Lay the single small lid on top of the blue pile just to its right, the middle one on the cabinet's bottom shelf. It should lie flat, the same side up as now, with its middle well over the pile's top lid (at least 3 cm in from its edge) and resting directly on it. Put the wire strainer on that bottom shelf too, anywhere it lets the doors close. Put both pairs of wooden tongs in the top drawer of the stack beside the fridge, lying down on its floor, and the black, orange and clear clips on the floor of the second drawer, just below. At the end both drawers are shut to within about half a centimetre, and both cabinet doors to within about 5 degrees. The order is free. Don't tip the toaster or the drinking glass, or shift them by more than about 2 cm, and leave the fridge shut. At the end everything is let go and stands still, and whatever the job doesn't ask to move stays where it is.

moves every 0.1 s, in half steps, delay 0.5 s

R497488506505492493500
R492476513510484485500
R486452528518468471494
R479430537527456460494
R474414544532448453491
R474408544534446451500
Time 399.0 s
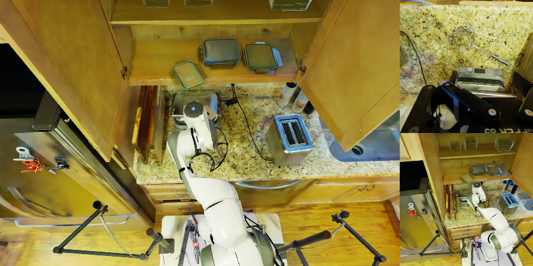C560 R503754389509597522400509498083e527697258

R474408544532444449492
R476408546532444449500
R476410546532444449493
R476410546532444449500
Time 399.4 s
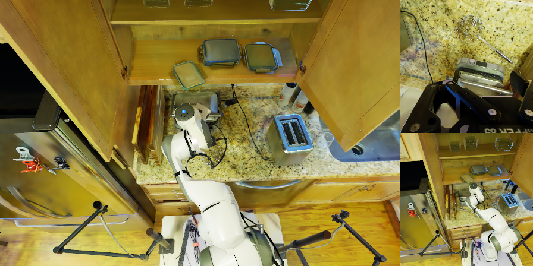C560 R501749393518593532404524486077e526697258

R474414546531444447492
R474418548531444447500
R473430556531444447492
R473440566531444447500
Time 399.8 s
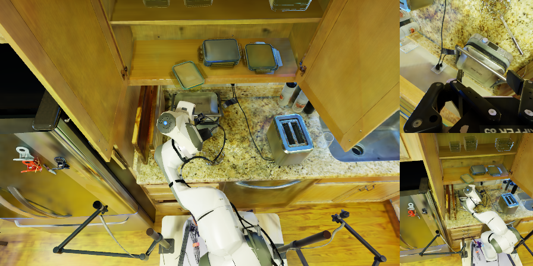C560 R497735401529578556422553466068e526698255

R475452582531444447493
R477460598531446447500
R482472595526454456495
R485482585519462463500
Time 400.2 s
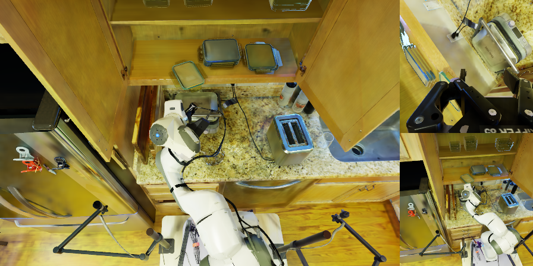C560 R493723408529562573446574459060e526699254

R489488556511476476500
R492488533506486485500
R492482517505492491500
R493480511505494493500
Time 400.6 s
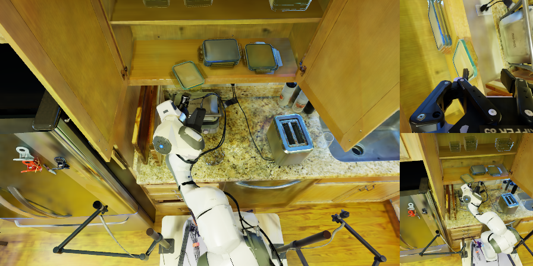C560 R488715419519541589479590463052e524698256

R495482509503496496500
R499484508503498496500
R499488508
R499494506
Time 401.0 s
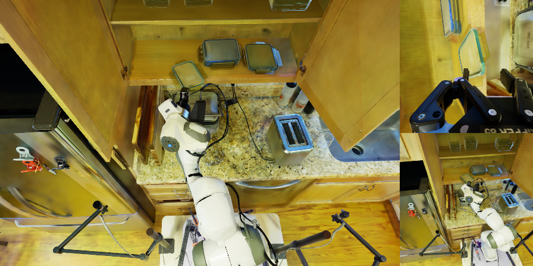C560 R487716427513535593493594466051e521696261

R499498506
hold
hold
hold
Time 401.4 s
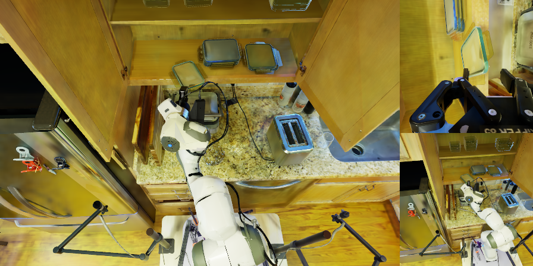C560 R486714427512533594495594467051e521696262

hold
hold
hold
R504522512512504498494
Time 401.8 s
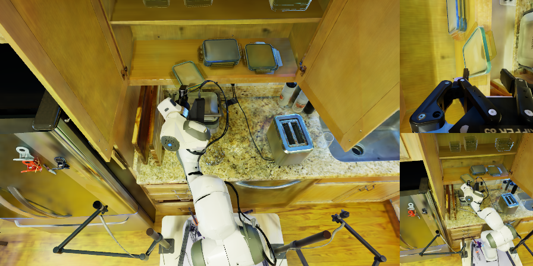C560 R486713428512533594496595468051e520696262

R505542526524508497494
R507552539528510498493
R512552545524510501500
R510528547517508504500
R502502548513506504500
R494488549509504505500
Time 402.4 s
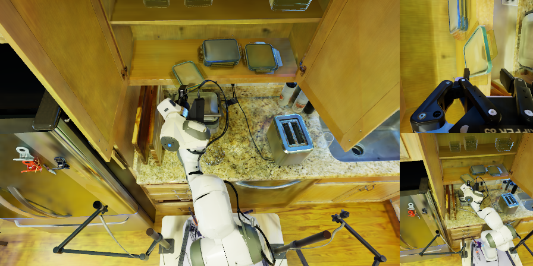C560 R486714429512529595498596471047e517696263

R489486554507502505500
R491488542505500505500
R496490529503502506500
R498490516503502506460
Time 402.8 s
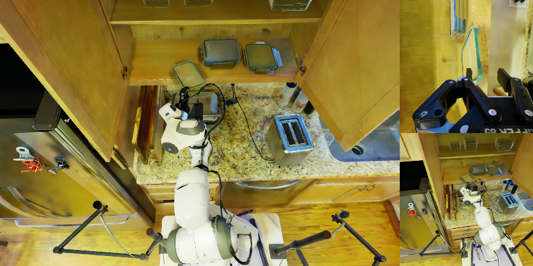C560 R487723437516520597499598480042e501698269

R497492506505502505460
R498492502504504503461
R498492500504504503470
R500492500504504503479
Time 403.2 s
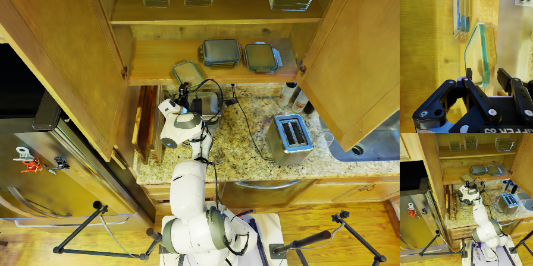C560 R487723443517518597500598481042e498698275

R502496500503504504484
R504504497500502502485
R504508497500502500485
R504508497500502500485
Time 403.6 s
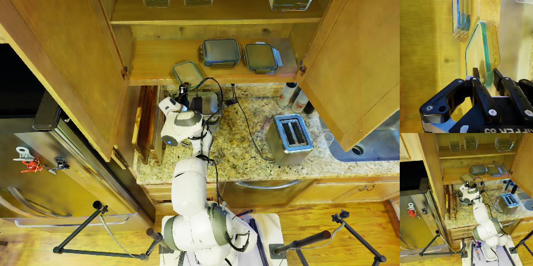C560 R486722445516519597498598481019e499697277

R504508497
R504508497
R506508497
R506508497
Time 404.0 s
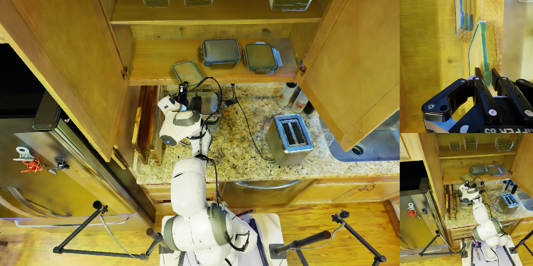C560 R486721445517517597497599483015e499697277

R504508497
R504508497
R502508498
R502508498
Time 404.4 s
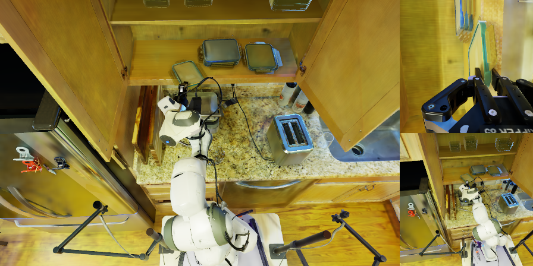C560 R486721445517517597497599484015e499697277

R500508498
R500508498
R500506500
R500506500
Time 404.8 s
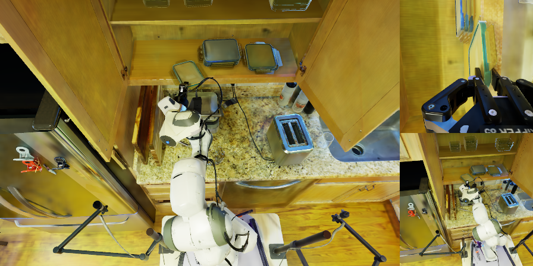C560 R486721445518516597497599484015e499697277

R500478498502498500490
R501450496508498499490
R508420501510498499490
R515394508514500498490
R528380527512500496490
R538372545510500497490
R560390573508502497490
R580414598504504497490
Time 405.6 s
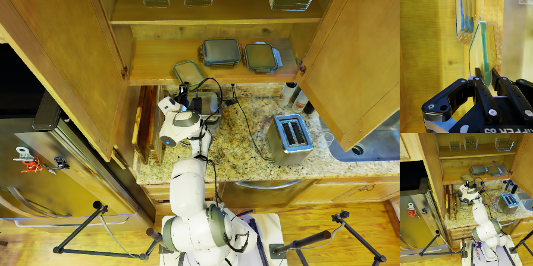C560 R487720445518516597497599485015e498698277

R598440618502504498490
R604452629502504498490
R605456635502504498490
R603454638502506502490
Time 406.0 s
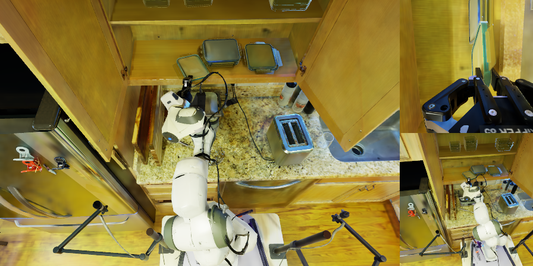C560 R494708448521510597497599490014e501696280

R587462620500504502490
R572472601498500500490
R552484576494498501490
R539494553492498499490
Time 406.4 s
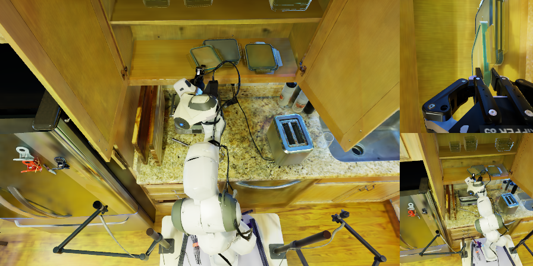C560 R509706460526512596498599488014e507693290

R523484535
R511484523
R506486517
R504486514
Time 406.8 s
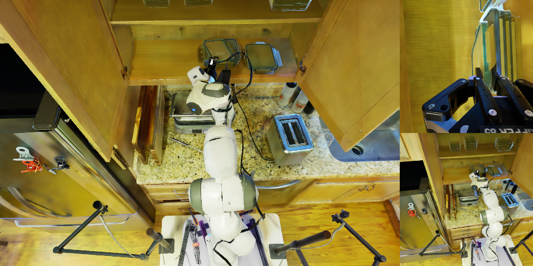C560 R523708474529515594494599486014e520691304

R504486514
R504486514
R501488510
R501490506
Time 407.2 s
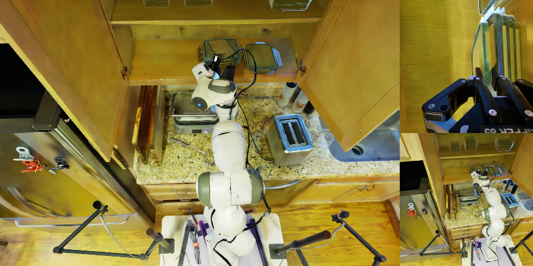C560 R526708478528517594494599484014e525691308

R498490502
R496490501
R496492499
R497492496
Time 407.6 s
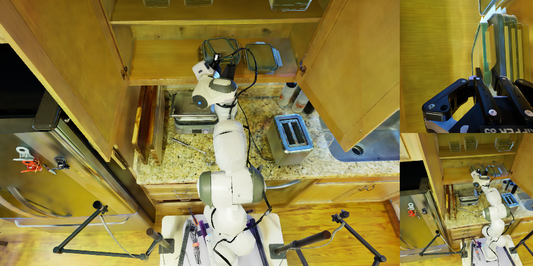C560 R527708479529518594494598483014e526691309

R499494496
R502494498
R504496497
R504498497
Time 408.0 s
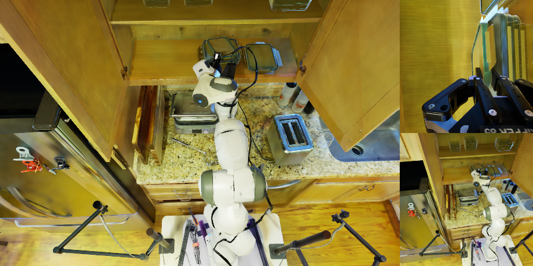C560 R527707480528518594495598482014e527692310

R503498496
R501500496
hold
hold
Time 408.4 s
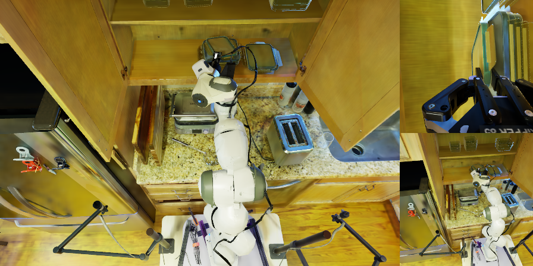C560 R527707480528518594495598483014e527692310

hold
hold
hold
hold
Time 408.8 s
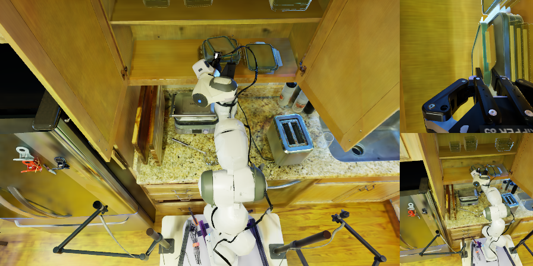C560 R527706480528518594495598483014e527692310

R500504498
R500504498
hold
hold
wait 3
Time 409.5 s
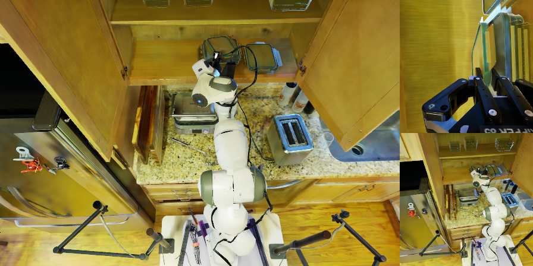C560 R527706480529518594495598483014e527692310

R500506500
R500512500
R500518500495500505527
R500520500487500506527
R500524500477500509531
R498528500471498508523
R496530501469496506519
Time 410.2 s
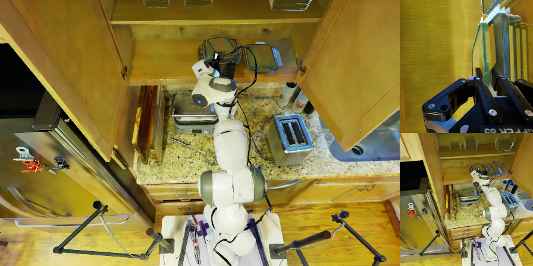C560 R527707480529518594495598483014e527691310

R496532501469496506511
R498526500476498503500
R498522502484498500500
R496514482490498497500
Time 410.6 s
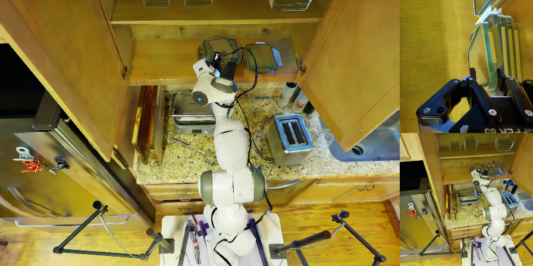C560 R527709479529525592491597477035e527691310

R493510463492498497500
R492506437494502499500
R489500417496504499500
R491500384496512499500
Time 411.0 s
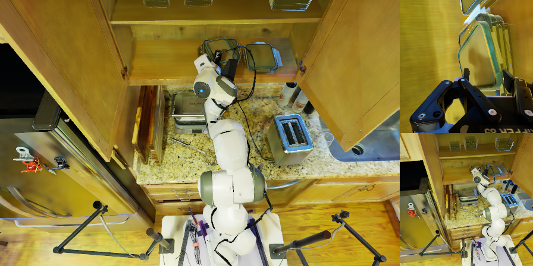C560 R527712479527537589487593465050e526691309

R495504359496522499500
R492528352490526499500
R490554352484528502500
R480600378473522506500
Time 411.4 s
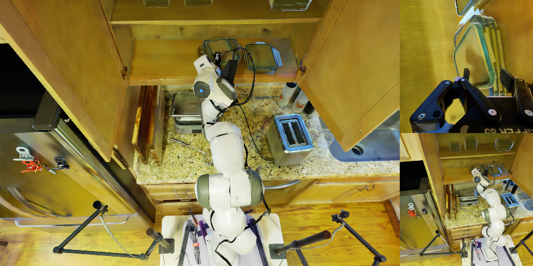C560 R526712475527540587486591462050e523691305

R471638405465516511500
R463672432458510516500
R455690451454506518500
R449698462450504521500
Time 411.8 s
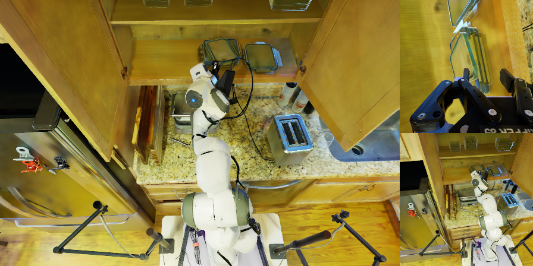C560 R524712458534542584481591462050e513692290

R441700469448504521500
R436700474449502523500
R430700477449502523500
R430700475449502523500
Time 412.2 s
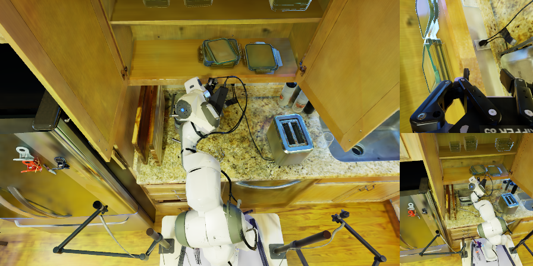C560 R520732441539558572472581449050e509693280

R428700473449502523500
R426696474451502523500
R426694474454504520500
R426690476461504511500
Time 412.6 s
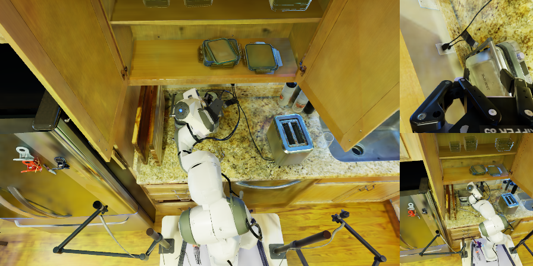C560 R514757436535574557464567435050e512692284

R428686477466504504500
R429680481473504497492
R429678485477504495492
R436652492481504494492
